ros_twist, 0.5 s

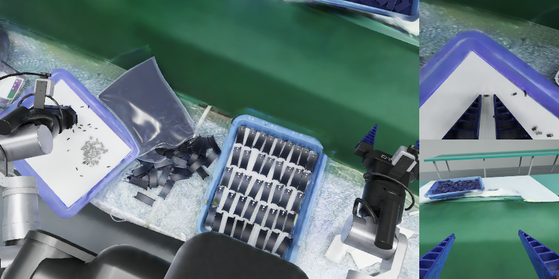R 543 -301 137, 97 -1 -24, -1 -100 -1, 103. L 328 531 11, 59 18 -79, 30 -95 0, 21. Camera 135 22 1155, 22 9 -97, 38 -93 0

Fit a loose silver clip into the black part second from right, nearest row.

right_twist: {linear: {x: 0.000, y: 0.000, z: 0.000}, angular: {x: 0.00, y: 0.00, z: 0.00}}
right_gripper: {position: 0.103}
left_twist: {linear: {x: -0.002, y: 0.004, z: 0.002}, angular: {x: 0.01, y: 0.00, z: 0.01}}
left_gripper: {position: 0.020}
